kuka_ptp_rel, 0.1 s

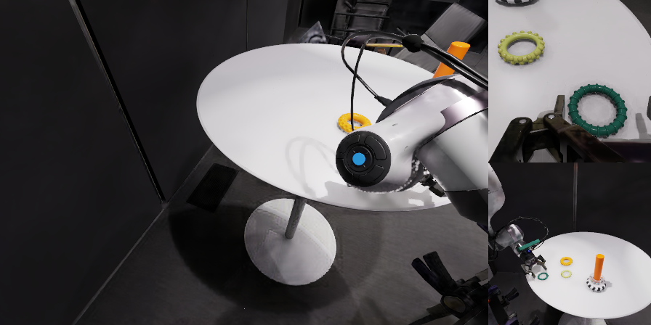R joints 20 32 7 -129 -62 111 -18, 430 24 28, 8 -85 -52, -99 -11 2, 80. Camera 285 530 415, 62 -30 -73, -43 -90 1

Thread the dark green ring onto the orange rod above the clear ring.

PTP_REL {A1 -0.24, A2 -0.06, A3 -0.07, A4 -0.31, A5 -0.48, A6 0.30, A7 0.01}
GRIP(79.6)
